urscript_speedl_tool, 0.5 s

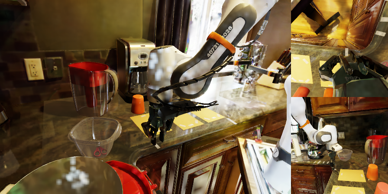R 61 392 531, 2 100 -2, -83 1 -56, 32. Camera 416, 1 37 93, 100 -4 0

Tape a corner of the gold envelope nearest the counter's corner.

speedl(in_tool([0.000, 0.000, 0.009, 0.00, 0.00, 0.00]), a=5)
rq_move(161)
